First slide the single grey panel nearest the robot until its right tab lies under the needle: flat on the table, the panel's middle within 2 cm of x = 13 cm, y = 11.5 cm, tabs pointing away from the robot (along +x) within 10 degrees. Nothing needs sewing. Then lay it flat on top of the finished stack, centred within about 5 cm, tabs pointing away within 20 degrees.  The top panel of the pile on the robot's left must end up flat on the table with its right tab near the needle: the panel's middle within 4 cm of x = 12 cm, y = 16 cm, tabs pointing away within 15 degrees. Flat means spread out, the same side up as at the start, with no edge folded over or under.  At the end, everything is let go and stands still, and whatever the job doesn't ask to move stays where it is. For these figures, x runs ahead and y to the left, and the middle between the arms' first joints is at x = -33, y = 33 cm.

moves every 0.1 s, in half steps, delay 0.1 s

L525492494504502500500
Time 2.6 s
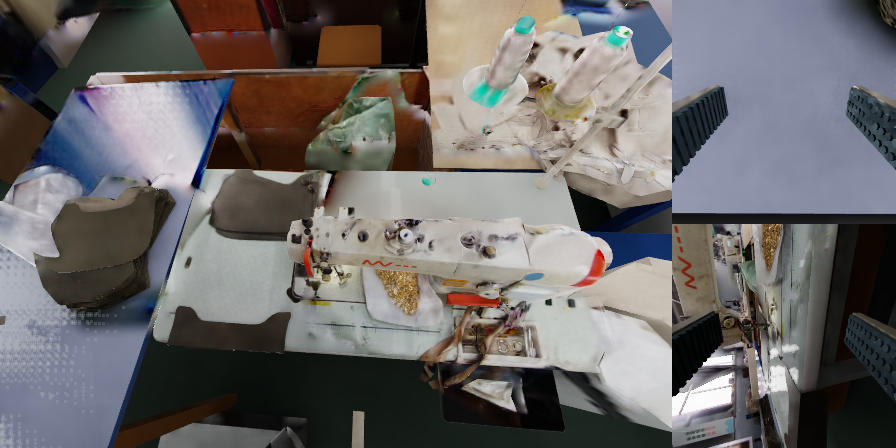C565 R501669228507531595497595469077e453657197 L276672274502596529600499496076e251649229

L550484489507506499500
L587474482513512497500e571508524
L615468483510514498500e594496540
L568482493503508499500
L513496500
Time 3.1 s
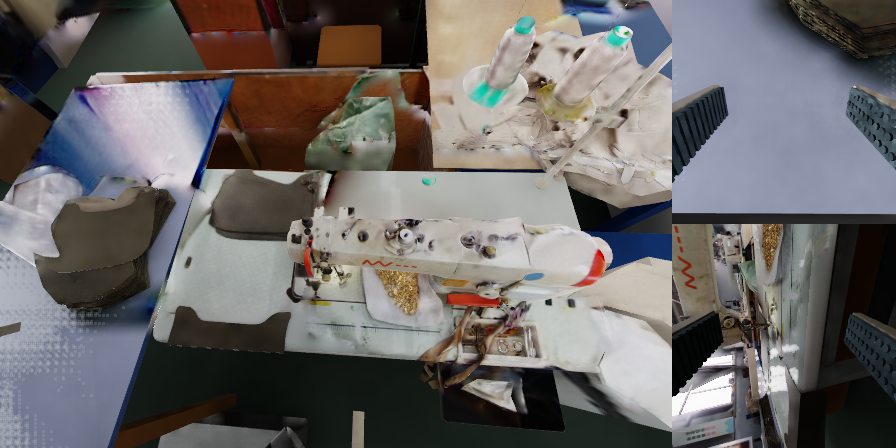C565 R501669228507531595497595469077e453657197 L295667271505593535599499488076e264649234

hold
hold
hold
L525494503500508500483
L550490507500514500483
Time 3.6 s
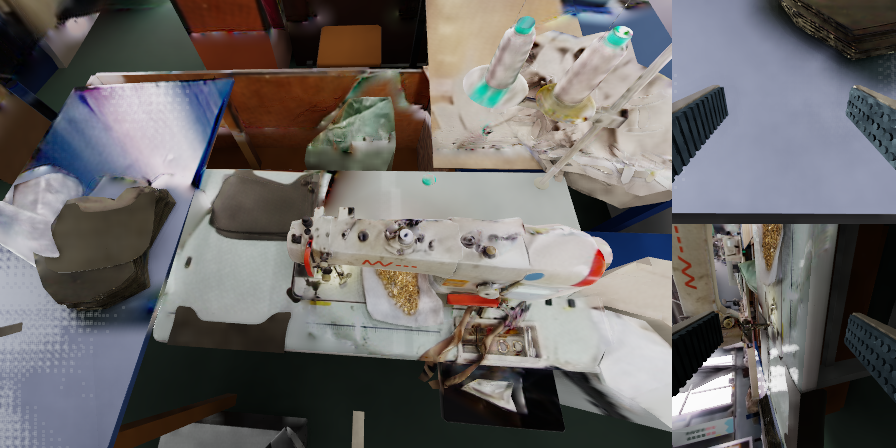C565 R501669228507531595497595469077e453657197 L297666271506593535599499487074e266648236

L583484512502522501488
L609478514502528501500e529450545
L620482510500530500500e529444545
L618486509501528503500
L618494500504522502500
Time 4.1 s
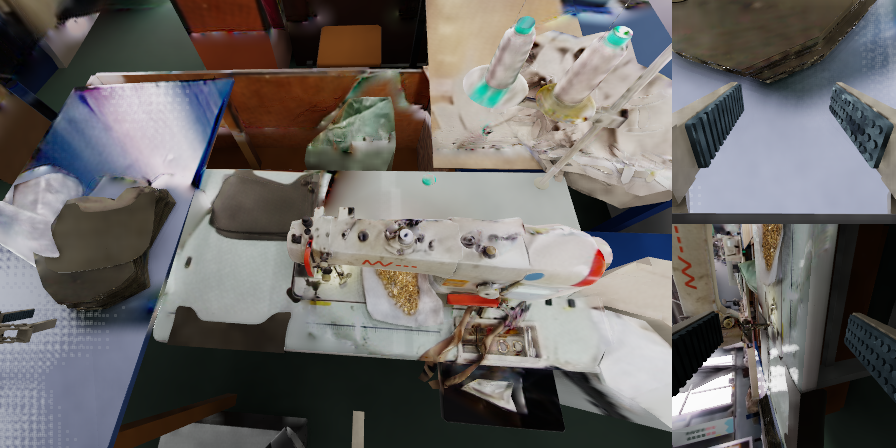C565 R501669228507531595497595469077e453657197 L324662274514593533593499464059e276639244

L612502495505516498500
L608510489504510496500e550486502
L605512485507506495500e553490497
L606516483507506495500
L613522480505506494500
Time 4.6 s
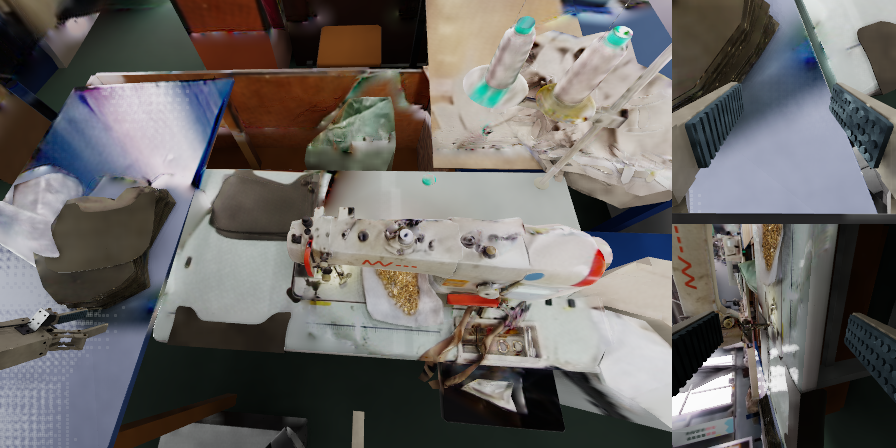C565 R501669228507531595497595469077e453657197 L356664272521591536588498453059e293635245

L613522478507504495500
L612522477506506496500
L585516482504506496500
L560510487e528480498
L530506493e513482504
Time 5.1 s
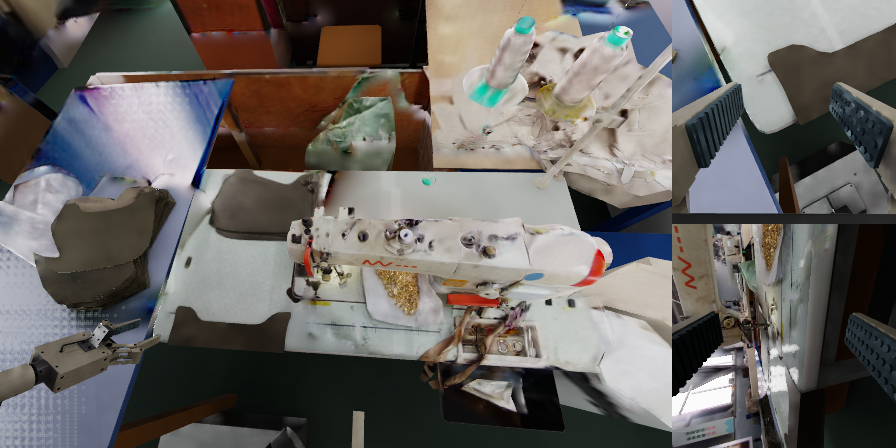C565 R501669228507531595497595469077e453657197 L384669266528588540586496449059e307634240

L504500502
hold
hold
L501506503506496496494
L499514506510492494494
L496526507514488489477
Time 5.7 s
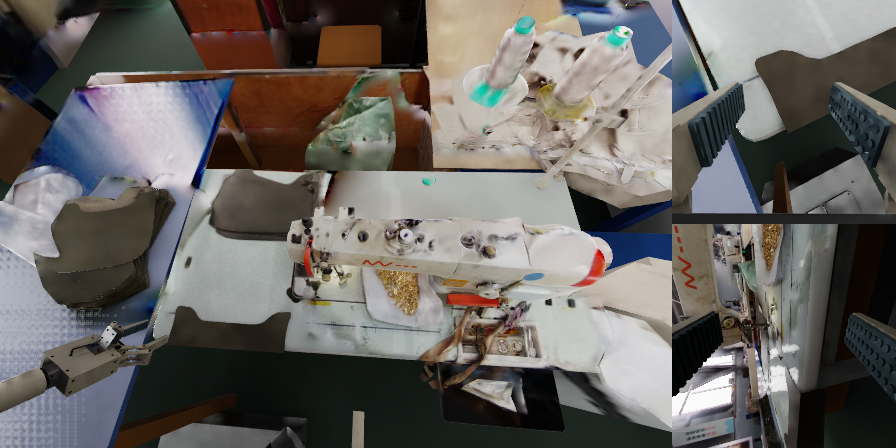C565 R501669228507531595497595469077e453657197 L386670267528586543587496451056e308634240

L497532510520484486480
L496538507517486488478e477528489
L497542505512490493489e479520492
L497534505506494496494
L498526499
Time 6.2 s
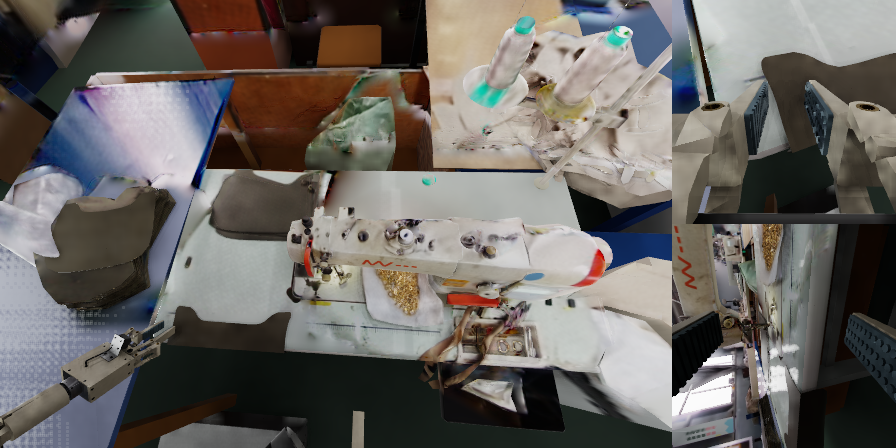C565 R501669228507531595497595469077e453657197 L386679269531575559592493461026e303641237

L498512499
hold
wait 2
L500502500
L500504500
L500506500
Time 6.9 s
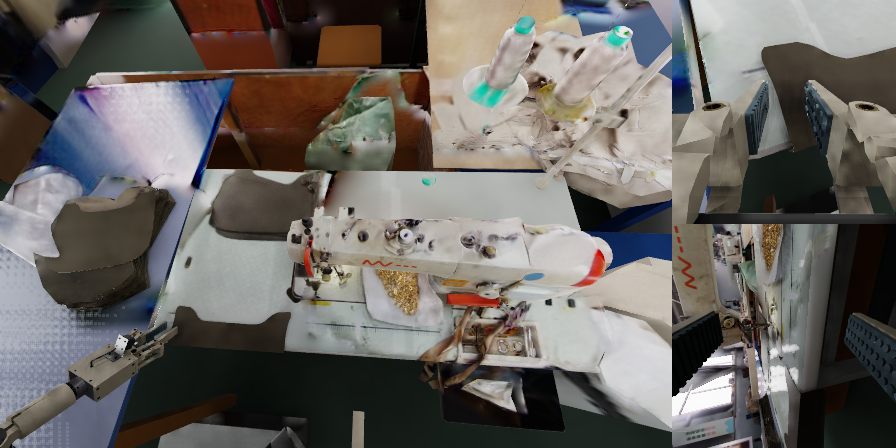C565 R501669228507531595497595469077e453657197 L385682269531575559592493461026e302643236

L500504500
L500504500
L500504500
L500504500
L500504500
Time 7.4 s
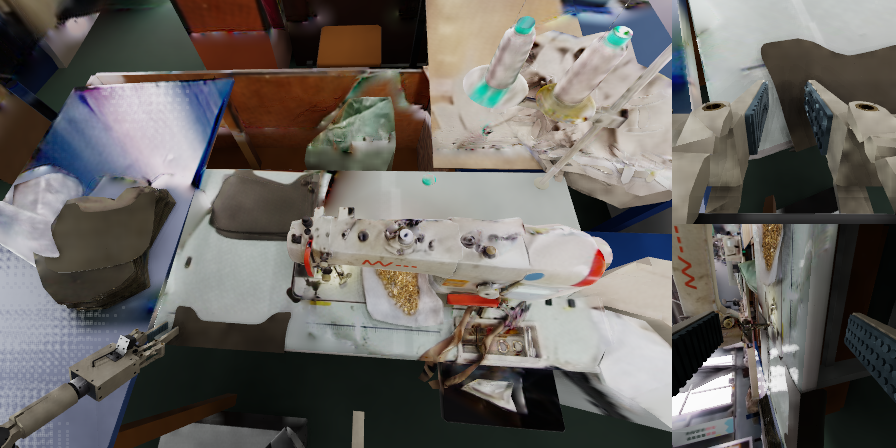C565 R501669228507531595497595469077e453657197 L385683269531575559592493461026e302643236

L500504500
L500500500
L500500500
hold
hold
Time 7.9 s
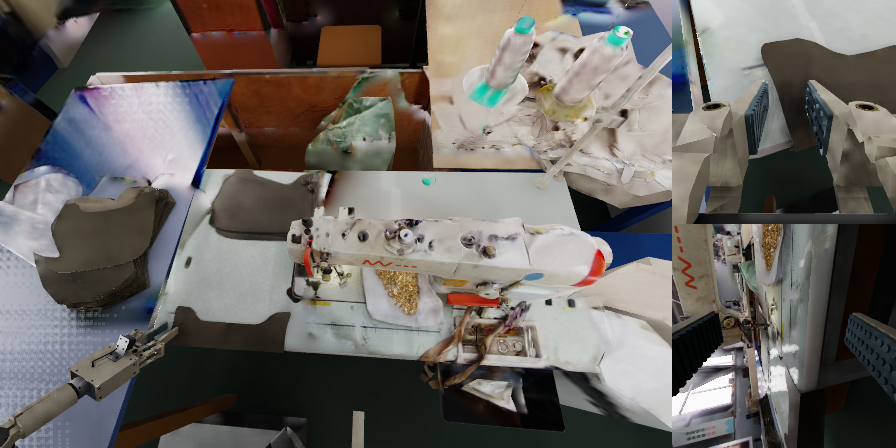C565 R501669228507531595497595469077e453657197 L385683269530575559592493461026e302643236

hold
hold
L500500500500500500475
L500500500500500500475
L500500500500500500487
L500500500500500500491
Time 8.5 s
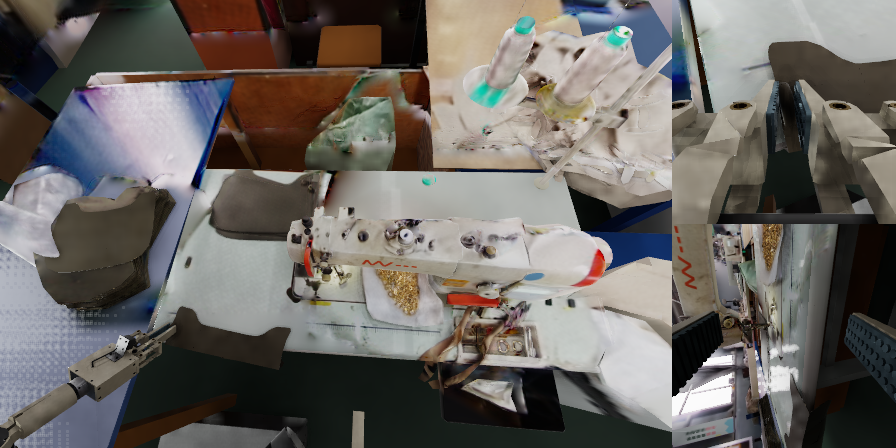C565 R501669228507531595497595469077e453657197 L385683269531575559592493461010e302643236

L500500500500500500491
L500500500500500500491
hold
hold
hold
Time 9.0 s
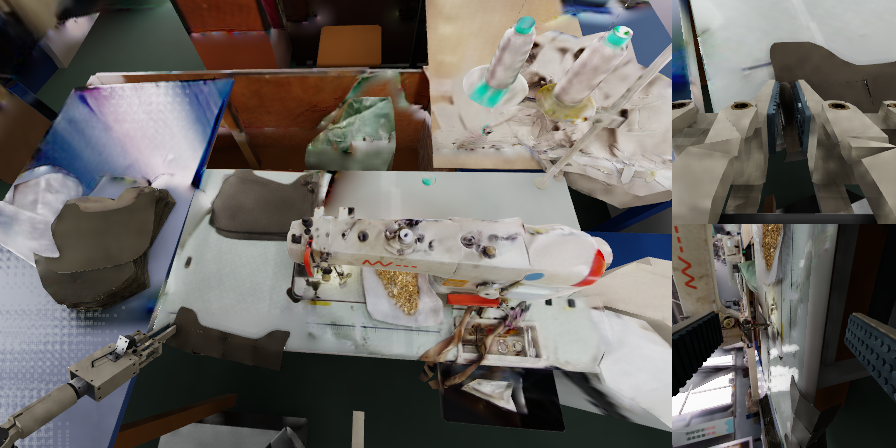C565 R501669228507531595497595469077e453657197 L385683269531575559592493461010e302643236

hold
L500492504
L500486509500504500491
L505482522500508500492
L506480534500508500492
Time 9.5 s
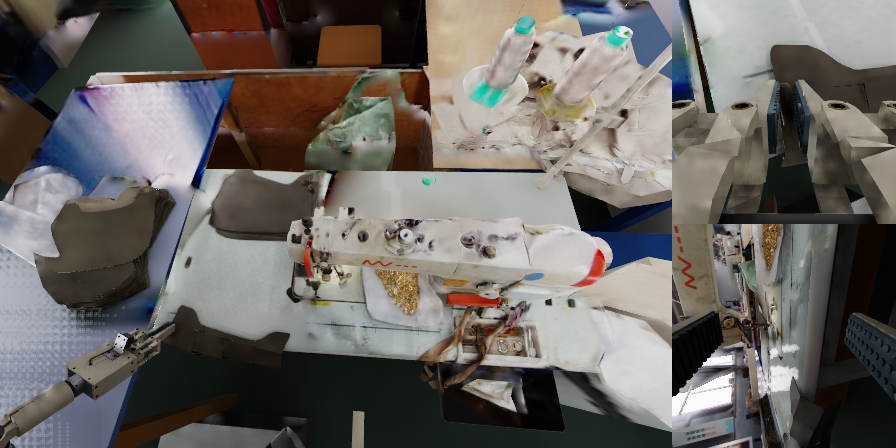C565 R501669228507531595497595469077e453657197 L386681270532575558591493459010e301642237

L511484541500510500492
L515492547500512500492
L523498549
L532500549
L539502548
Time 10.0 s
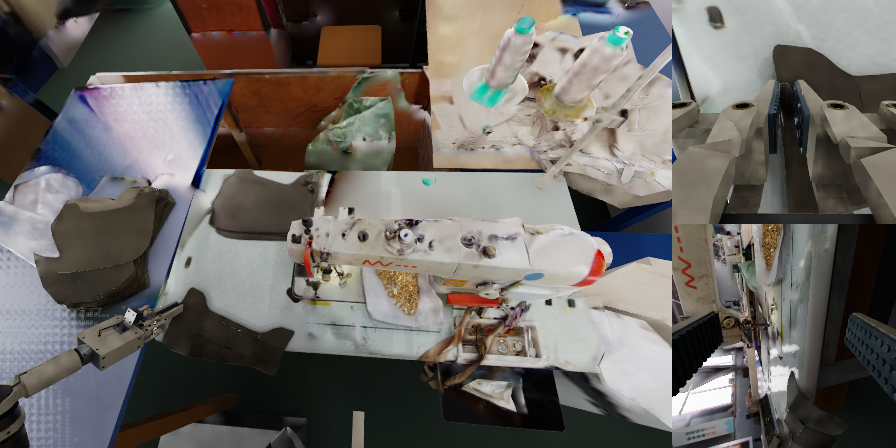C565 R501669228507531595497595469077e453657197 L391678282537575555587493452009e300636242

L543504548500498500492
L542506545500496500492
L541506543502496501492
L540510540502492501492e554464491
L540512537500490500492e559464484
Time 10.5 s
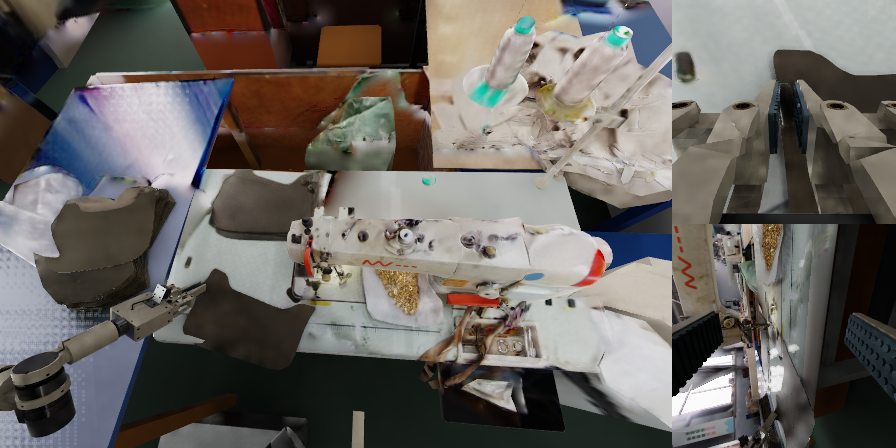C565 R501669228507531595497595469077e453657197 L403680295535575556589493455009e312630241

L528508529500492500492
L520506519500494500493
L509502509
L502500501
hold
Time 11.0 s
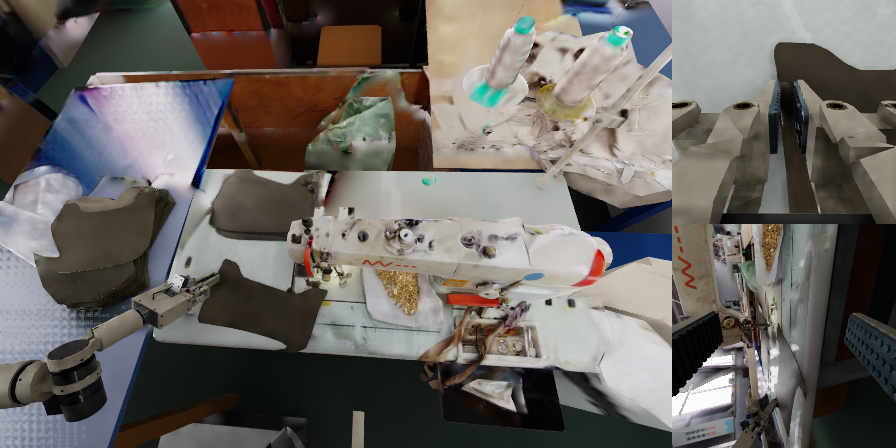C565 R501669228507531595497595469077e453657197 L408682301532575558591493460009e321625237

hold
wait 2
L500500500501498498493
L500500500499494497493
L498500499496490494493
L499498497496488489493e494494508
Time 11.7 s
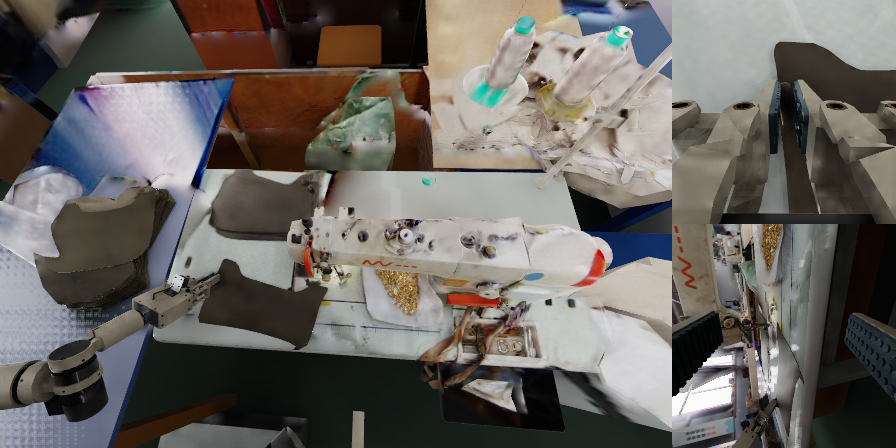C565 R501669228507531595497595469077e453657197 L408682301531575559592491463009e322625237

L498500499496486489493e494492508
L496496503498486490493
L498498499498486490493
L498500499498486490493
L500498500497490492493
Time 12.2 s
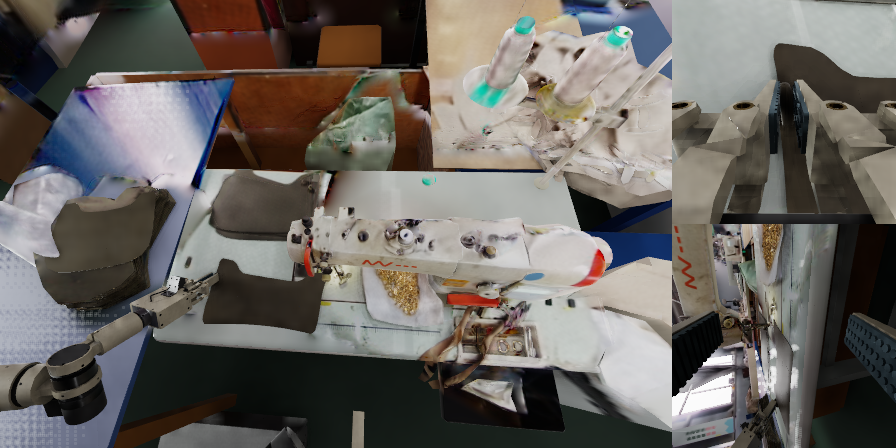C565 R501669228507531595497595469077e453657197 L408682300530574560595481476009e321624237

L500500500498494495493e498488508
Le498488508
hold
hold
hold
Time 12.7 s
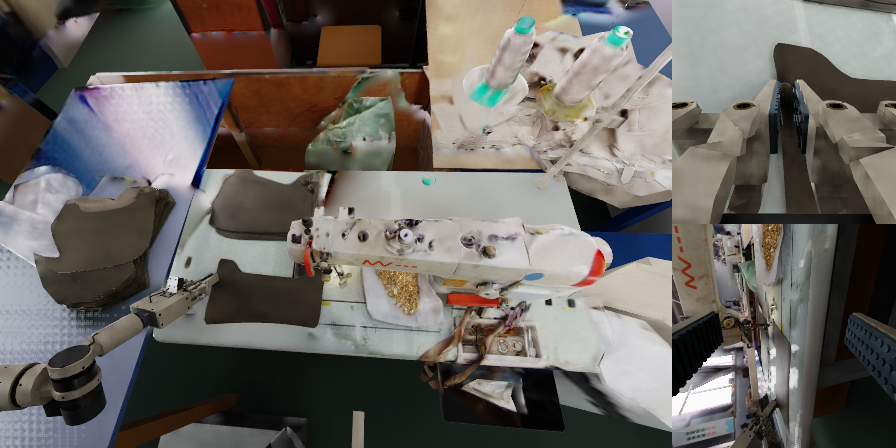C565 R501669228507531595497595469077e453657197 L408682300530573561595477480009e321623238

L500498500500500500514
hold
L500490496500500500513
L500482491500500500505
L494476453505510509500
L491470415508520520500e489476517
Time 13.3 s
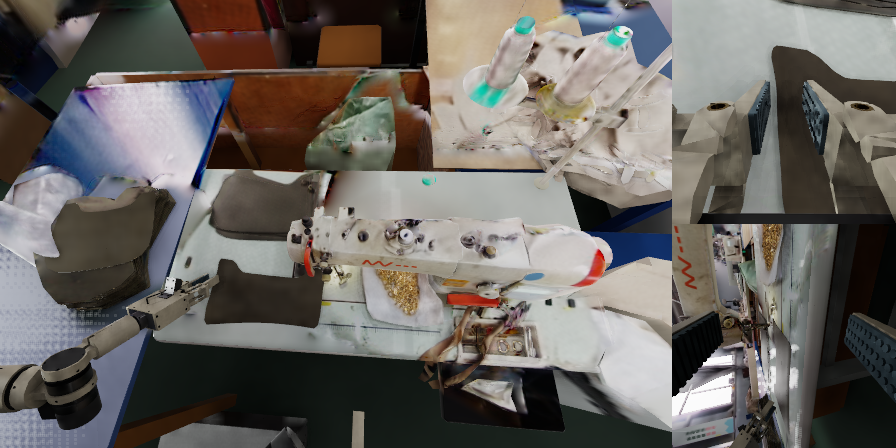C565 R501669228507531595497595469077e453657197 L407679297530573561595479478023e320622239

L494482426506518519500e499474511
L495492446508516515500
L499498470503510508500
L501500494
hold
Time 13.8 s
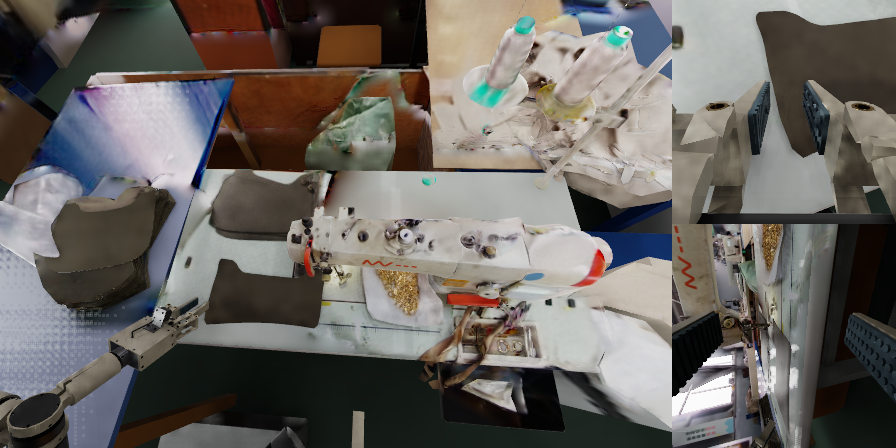C565 R501669228507531595497595469077e453657197 L406676283529574561593493465024e319620241

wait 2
L500512500500498500500
L501526498
L502530496
L502530496502498501500
L499518497502498501477
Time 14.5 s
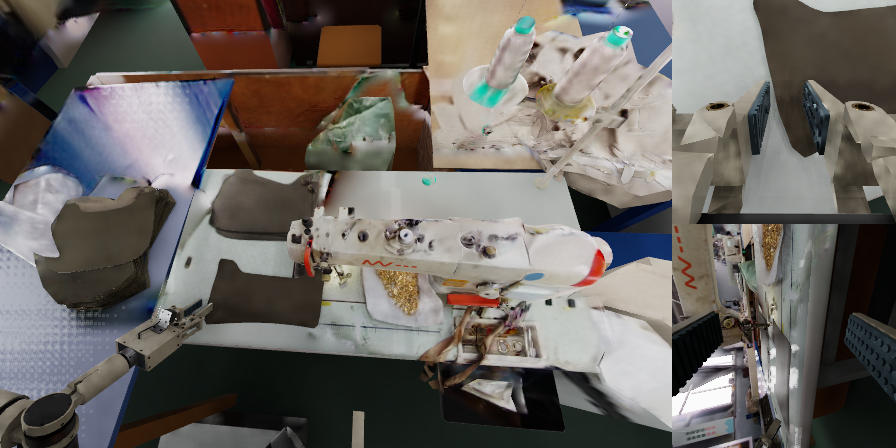C565 R501669228507531595497595469077e453657197 L406681282528574561594493466024e320622240

L499504497500500500477
L500500500498500499488
L500500500500500500491
L500500500500500500491
L500502500500498500491
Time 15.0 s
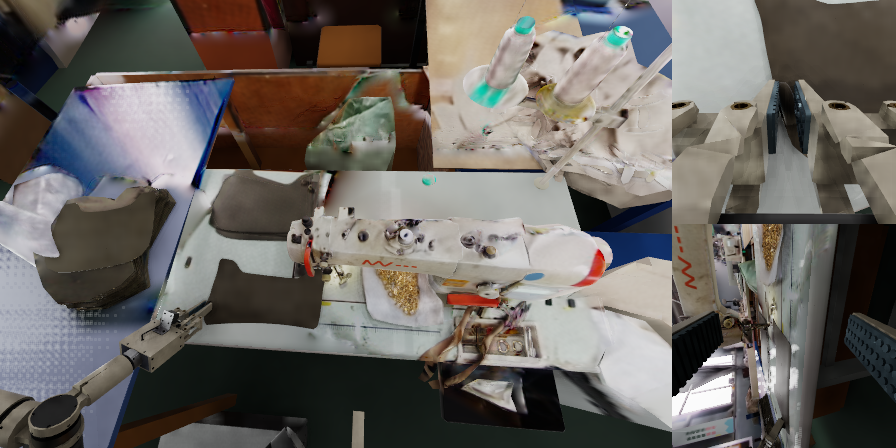C565 R501669228507531595497595469077e453657197 L406682282528574561594493466010e320623239

hold
hold
hold
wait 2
L489490504499506497491
L479480507498512495491
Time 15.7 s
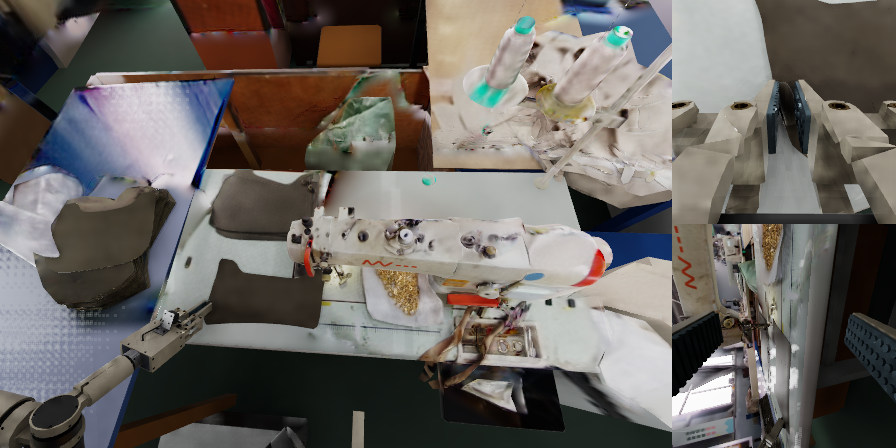C565 R501669228507531595497595469077e453657197 L406682282528574561594493466010e318623240

L462468515498518490491
L451458518495524487491
L452464534497524487491
L456470548502522487491
L464482565506518487491
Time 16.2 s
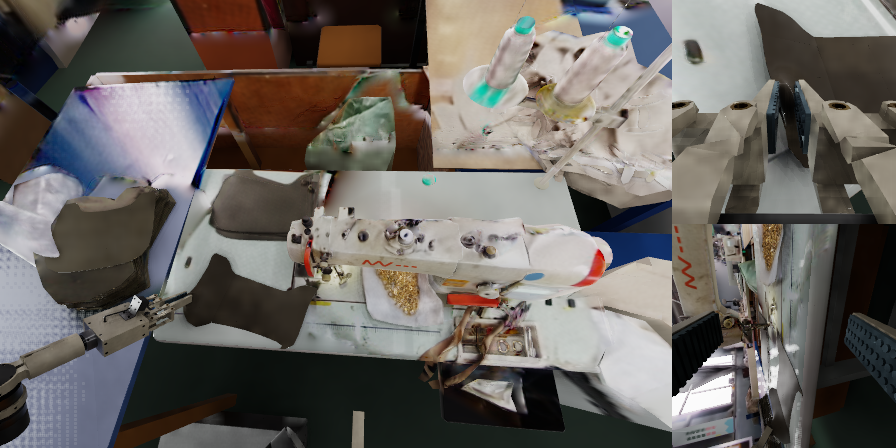C565 R501669228507531595497595469077e453657197 L396673287548571552583482447010e295622251

L471492582510514489491
L479500588505510489491
L486504591501506489491
L495504591494498490491
L503504589489492490491e530482506
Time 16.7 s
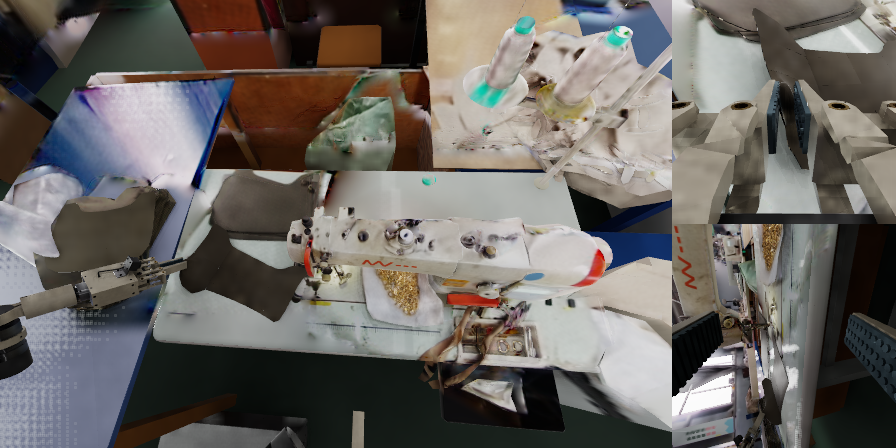C565 R501669228507531595497595469077e453657197 L391672310562563548574475438010e281621253

L509504587489490490492e547480503
L512506584487490489492
L511506563490486493492
L510506543492478494492
L511510528493474492492
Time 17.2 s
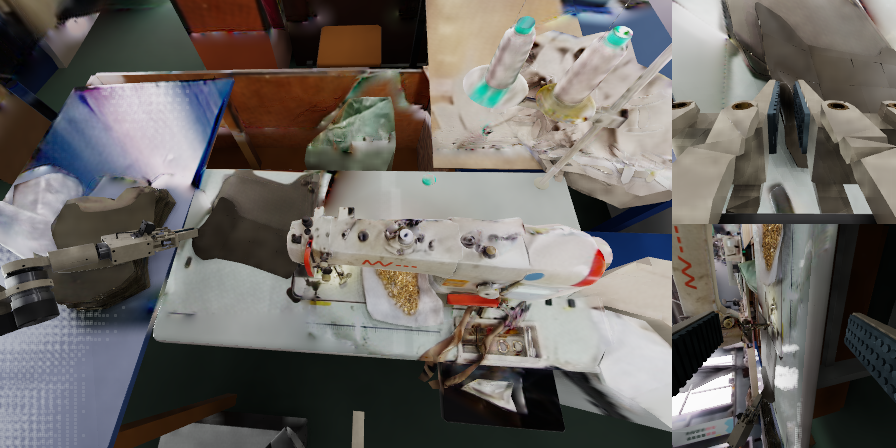C565 R501669228507531595497595469077e453657197 L393674331561563548578461451010e294616253

L511512519495474493492
L511514514496474496492
L511514514496472496492
L511514514494472495492
L511514514494472495492
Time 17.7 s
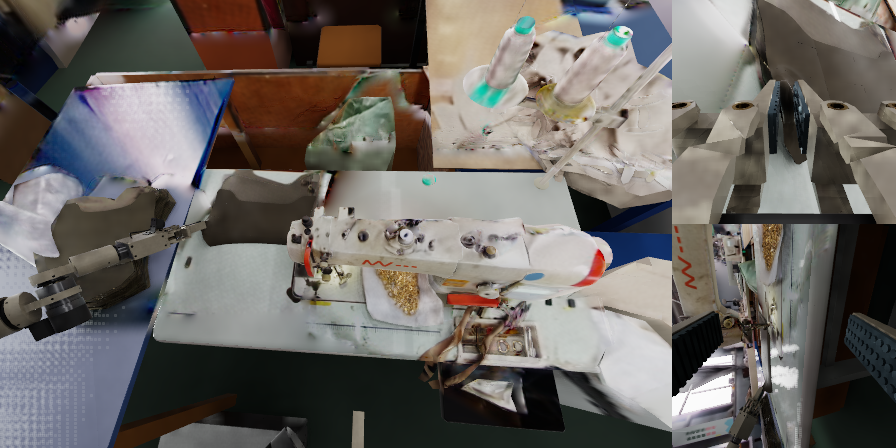C565 R501669228507531595497595469077e453657197 L395677337550562560586454476009e306620248

L511510510496478496492
L509508504497486496492
L504502502499494497514
L503498499500500500512
L499498502500500500509
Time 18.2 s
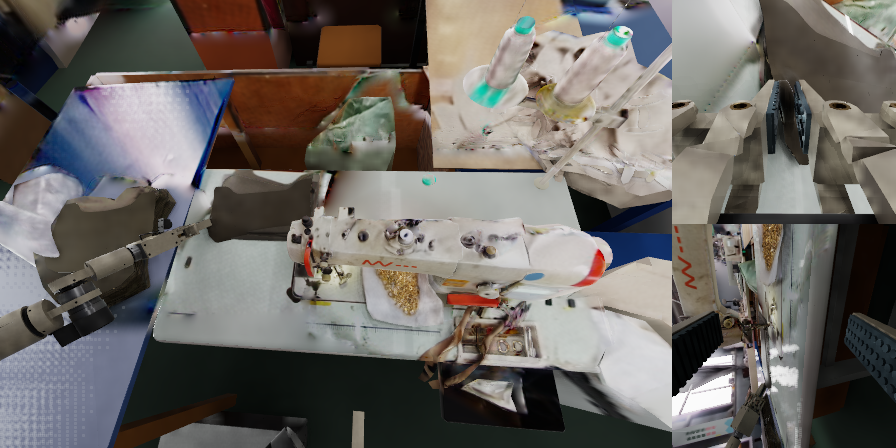C565 R501669228507531595497595469077e453657197 L397679339543562565586451490015e318621241

Le496492507
hold
hold
hold
hold
